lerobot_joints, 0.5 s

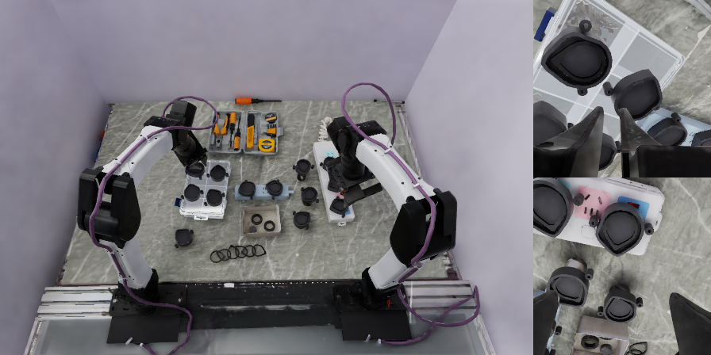R joints 17 91 79 -78 15 88, 268 -235 140, 7 -24 -97, -95 -31 1, 88. L joints -15 103 83 -48 -2 -47, 386 181 112, 38 -7 -92, 49 -83 27, 13. Camera -185 -1 953, 52 -2 -85, -2 -100 1
{"right_j1.pos": 16.7, "right_j2.pos": 91.5, "right_j3.pos": 78.8, "right_j4.pos": -78.0, "right_j5.pos": 14.7, "right_j6.pos": 88.2, "right_grip.pos": 99, "left_j1.pos": -14.6, "left_j2.pos": 103.3, "left_j3.pos": 83.4, "left_j4.pos": -47.8, "left_j5.pos": -1.6, "left_j6.pos": -47.4, "left_grip.pos": 15}

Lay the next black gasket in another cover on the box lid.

{"right_j1.pos": 16.7, "right_j2.pos": 91.5, "right_j3.pos": 78.8, "right_j4.pos": -78.0, "right_j5.pos": 14.7, "right_j6.pos": 88.2, "right_grip.pos": 100, "left_j1.pos": -25.6, "left_j2.pos": 98.7, "left_j3.pos": 79.3, "left_j4.pos": -52.3, "left_j5.pos": 1.4, "left_j6.pos": -31.2, "left_grip.pos": 14}
